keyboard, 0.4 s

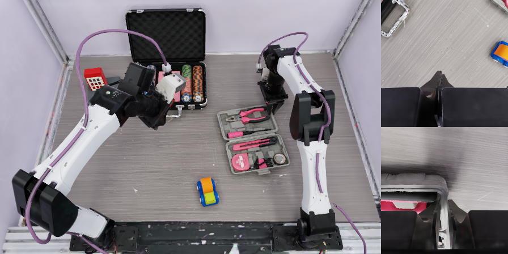R 274 945 602, 0 100 -1, 99 0 17, 9. L -97 750 452, 46 79 39, 68 -3 -73, 0. Camera 971, -2 87 49, 100 2 0

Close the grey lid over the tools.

R> d1 r9 s2 i9 j1 x9 L> d74 f26 w33 k3 e11 l4 z52
